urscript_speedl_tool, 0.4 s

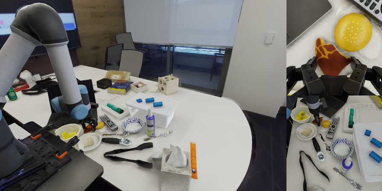R -383 636 788, -2 100 1, 94 3 -33, 68. Camera 653, -2 46 89, 100 4 0

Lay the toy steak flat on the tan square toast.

speedl(in_tool([-0.002, -0.001, -0.006, 0.00, 0.01, 0.00]), a=5)
rq_move(172)
